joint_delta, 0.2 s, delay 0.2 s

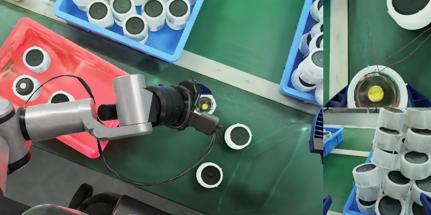R joints 11 -16 -24 -120 112 -48 48, 431 -311 237, 92 28 -29, 28 -96 -5, 102. L joints -32 32 -50 -102 -148 -54 -53, 377 -25 65, 35 -50 -79, -91 0 -41, 62. Camera 183 12 1047, 15 6 -99, 36 -93 0

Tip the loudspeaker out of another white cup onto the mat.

L354556324533523577843484
